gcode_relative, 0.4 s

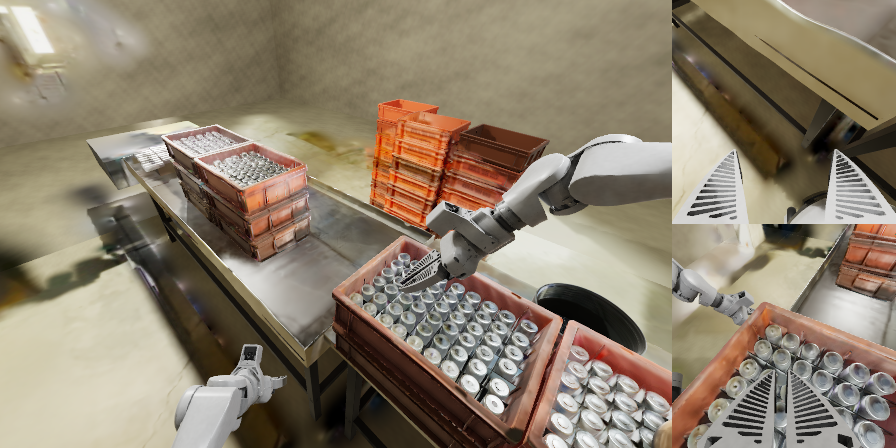R 479 -135 323, 10 57 -82, 96 -26 -7, 13. L 441 242 -47, 50 2 -86, 0 -100 -3, 119. Base. Camera 57 27 799, 81 0 -58, 0 -100 0

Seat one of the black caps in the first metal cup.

T1 G91 G1 X0.1 Y58.5 Z-15.7 A4.1 B-4.9 C4.4 S0.0
